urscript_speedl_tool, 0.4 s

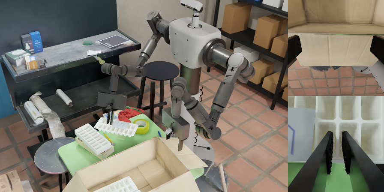R -205 1165 1426, -12 90 -43, -96 0 27, 11. L 155 1090 1168, 1 100 0, -53 0 85, 94. Camera 1341, 0 56 83, 100 0 0

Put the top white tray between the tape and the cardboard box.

speedl(in_tool([-0.110, -0.225, 0.041, 0.49, 0.00, -1.01]), a=5) # right
rq_move(255) # right
speedl(in_tool([0.000, 0.000, 0.000, 0.00, 0.00, 0.00]), a=5) # left
rq_move(0) # left
